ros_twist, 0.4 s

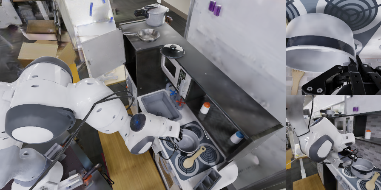R 610 -327 73, 65 -24 -72, 36 93 1, 6. Camera 189 -473 816, 46 47 -75, 71 -70 0

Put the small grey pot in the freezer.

twist: {linear: {x: 0.000, y: 0.001, z: 0.007}, angular: {x: 0.00, y: 0.00, z: 0.00}}
gripper: {position: 0.000}
